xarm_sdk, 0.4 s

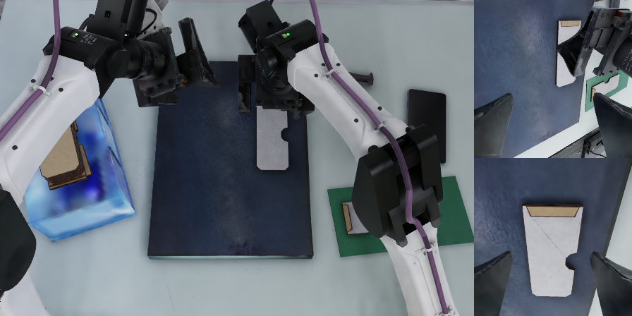R 441 -57 63, 29 1 -96, 2 -100 -1, 83. L 421 85 176, 41 -50 -76, 3 -82 56, 84. Camera -4 2 880, 39 1 -92, 2 -100 0
right.set_servo_cartesian([441.4, -57.2, 62.6, -179.6, -16.6, 0.8])
right.set_gripper_position(825)
left.set_servo_cartesian([421.2, 85.0, 176.1, 143.4, -18.8, 15.8])
left.set_gripper_position(842)

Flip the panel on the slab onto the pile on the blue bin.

right.set_servo_cartesian([440.8, -57.1, 37.8, -180.6, -15.7, -0.5])
right.set_gripper_position(836)
left.set_gripper_position(843)
